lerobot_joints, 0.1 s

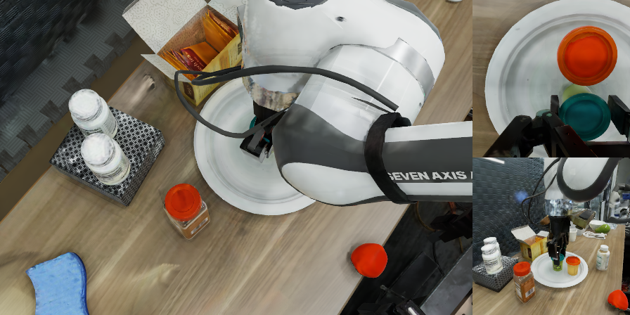R joints 10 8 4 -128 -2 136 1, 519 130 50, -1 0 -100, -26 97 1, 50. Camera 361 354 736, 23 -23 -95, -69 -72 0
{"j1.pos": 9.7, "j2.pos": 8.0, "j3.pos": 4.3, "j4.pos": -128.5, "j5.pos": -1.8, "j6.pos": 136.2, "j7.pos": 0.7, "grip.pos": 61}

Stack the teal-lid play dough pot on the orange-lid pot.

{"j1.pos": 9.8, "j2.pos": 9.3, "j3.pos": 4.3, "j4.pos": -127.9, "j5.pos": -2.3, "j6.pos": 137.5, "j7.pos": 1.0, "grip.pos": 12}
